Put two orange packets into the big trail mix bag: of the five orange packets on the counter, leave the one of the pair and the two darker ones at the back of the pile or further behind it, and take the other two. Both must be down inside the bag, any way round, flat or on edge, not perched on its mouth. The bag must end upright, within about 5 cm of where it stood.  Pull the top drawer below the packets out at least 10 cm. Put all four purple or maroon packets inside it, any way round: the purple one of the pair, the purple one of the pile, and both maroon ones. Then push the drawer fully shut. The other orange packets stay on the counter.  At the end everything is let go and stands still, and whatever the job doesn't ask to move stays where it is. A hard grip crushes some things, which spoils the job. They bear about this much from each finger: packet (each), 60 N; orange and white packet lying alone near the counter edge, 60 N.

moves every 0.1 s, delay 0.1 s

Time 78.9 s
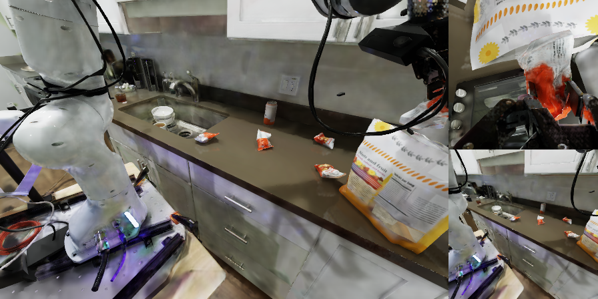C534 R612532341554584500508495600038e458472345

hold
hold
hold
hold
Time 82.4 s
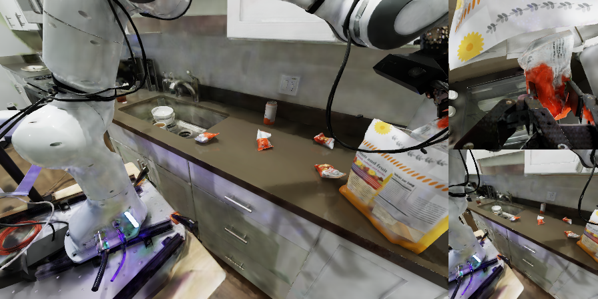C534 R626543342555584500508495600038e472482347

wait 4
R492506500
R487512499
R481519499
R476522500
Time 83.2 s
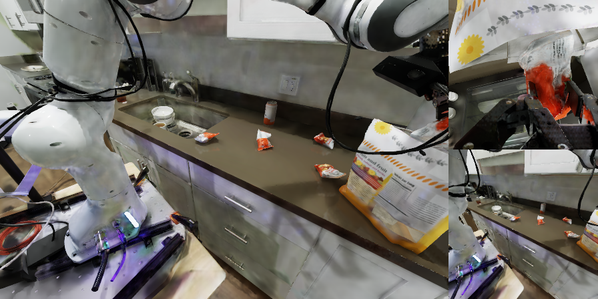C534 R626546342554584500508495600038e472482347

R472522501
R468520502
R465518502
R464517503
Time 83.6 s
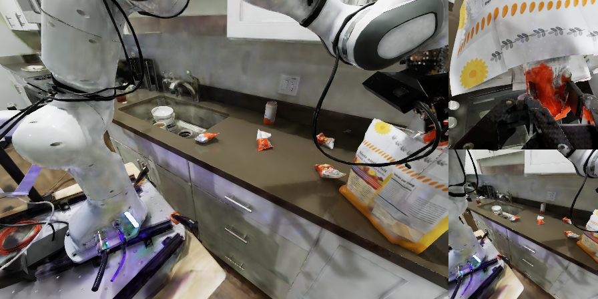C534 R622554341553585499509495600038e471481347

R467517502
R471517502
R477511502
R482505503
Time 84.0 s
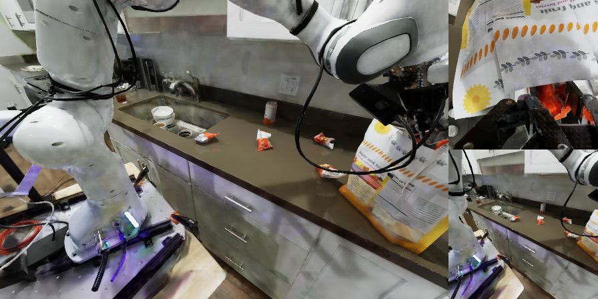C534 R617560341553585499509495600038e468479347

R485499503500500499523
R487496503501500499523
R488495503501500499523
R488496502500500499516
